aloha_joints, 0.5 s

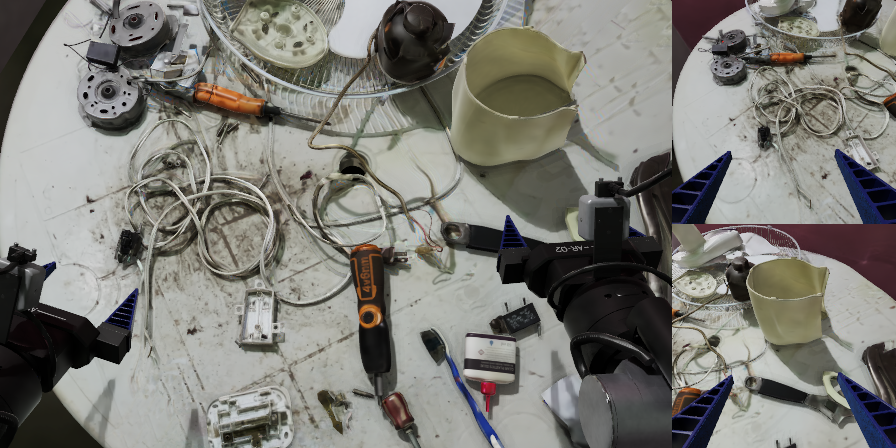R joints -11 -7 -7 -139 -15 86 -92, 443 -212 200, 82 14 -56, 16 -99 -2, 103. L joints 24 35 26 -142 56 59 96, 340 314 180, 78 -23 -59, -25 -97 4, 103. Camera 174 23 979, 30 2 -95, 6 -100 0
[0.428, 0.617, 0.449, -2.475, 0.980, 1.036, 1.668, 1.00, -0.189, -0.119, -0.117, -2.426, -0.258, 1.507, -1.610, 1.00]

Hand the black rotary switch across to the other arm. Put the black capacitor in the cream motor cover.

[0.107, 0.796, 0.286, -2.325, 0.889, 1.353, 1.415, 0.34, -0.347, -0.207, -0.048, -2.344, -0.207, 1.797, -1.411, 0.41]
